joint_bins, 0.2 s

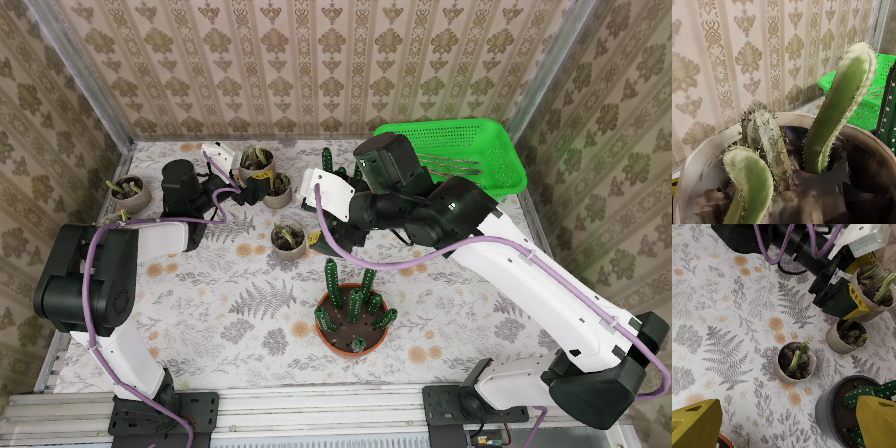R joints 44 80 88 -48 -15 -32, 252 -4 323, 36 68 -64, 93 -24 26, 69. L joints -8 106 53 47 35 3, 480 143 193, 73 -68 -10, -68 -73 2, 83. Camera -91 -12 840, 54 -3 -84, -3 -100 2

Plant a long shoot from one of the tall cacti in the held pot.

128 128 128 128 128 128 191 135 140 142 126 128 129 199
